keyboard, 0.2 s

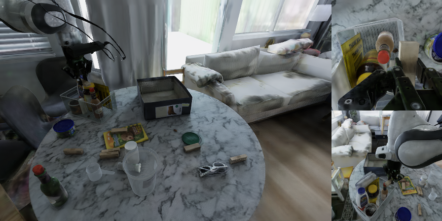R -380 333 693, 0 100 2, -54 2 -84, 25. Camera 567, 1 58 82, 100 -2 0

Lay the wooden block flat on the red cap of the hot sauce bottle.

> w6 x25
